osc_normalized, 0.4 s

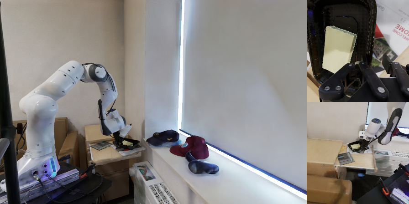R 583 -11 -4, 34 5 -94, -94 -8 -34, 34. Camera -377 -814 531, 88 45 -13, 46 -89 1

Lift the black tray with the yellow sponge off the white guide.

[-0.005, 0.000, 0.001, 0.002, 0.004, -0.005, 0.99]
